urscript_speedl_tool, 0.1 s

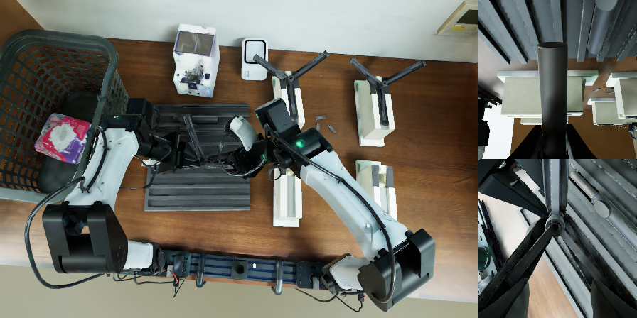R -16 688 209, -70 71 2, 51 49 70, 41. L -112 745 226, 70 71 -5, 6 1 100, 15. Camera 897, 1 95 30, 100 -1 0

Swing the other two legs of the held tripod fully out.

speedl(in_tool([-0.030, 0.004, 0.117, 0.00, 0.00, 0.00]), a=5) # right
rq_move(84) # right
speedl(in_tool([0.000, 0.000, 0.000, 0.00, 0.00, 0.00]), a=5) # left
rq_move(255) # left
